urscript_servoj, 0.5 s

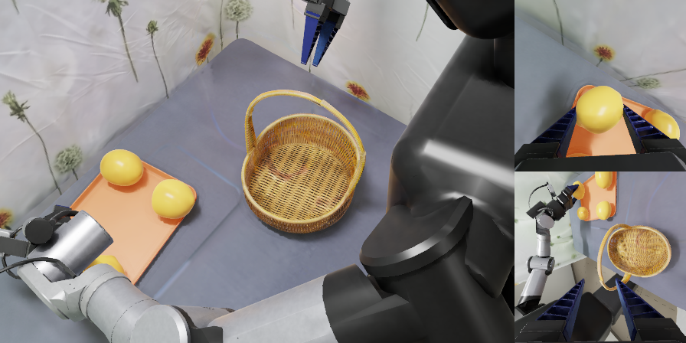R joints -42 -65 13 -107 -114 88 -49, 316 -133 319, -6 70 -72, 0 -72 -70, 60. L joints -48 42 -35 -49 61 36 55, 599 307 54, 63 -11 -77, 34 -85 41, 78. Camera 42 450 968, 29 -45 -84, -84 -55 0
servoj([-0.7392, -1.1368, 0.2352, -1.8689, -1.9932, 1.5355, -0.8469]) # right
rq_move(106) # right
servoj([-0.8333, 0.7322, -0.6192, -0.8631, 1.0687, 0.6284, 0.9541]) # left
rq_move(64) # left

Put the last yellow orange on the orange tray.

servoj([-0.7401, -1.1391, 0.2376, -1.8689, -1.9950, 1.5329, -0.8480]) # right
rq_move(108) # right
servoj([-0.8441, 0.6946, -0.6196, -0.7852, 1.1012, 0.5962, 1.0179]) # left
rq_move(113) # left
